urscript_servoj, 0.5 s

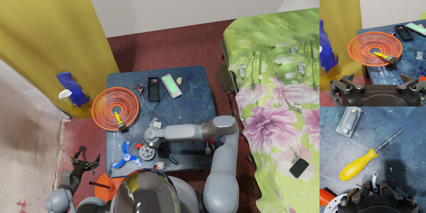R joints 1 66 -72 99 147 9 75, 341 -29 21, 5 -4 -100, -29 -96 3, 23. L joints 110 -79 -74 -136 -13 34 45, 296 331 228, 77 -22 -60, -29 -96 -3, 103. Camera 55 -35 1287, 40 -3 -92, -11 -99 -2
servoj([0.0223, 1.1492, -1.2504, 1.7209, 2.5590, 0.1621, 1.3036]) # right
rq_move(199) # right
servoj([1.9200, -1.3868, -1.2996, -2.3794, -0.2229, 0.5887, 0.7897]) # left
rq_move(0) # left

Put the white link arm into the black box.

servoj([0.0306, 1.1567, -1.2770, 1.7009, 2.5667, 0.1660, 1.2750]) # right
rq_move(197) # right
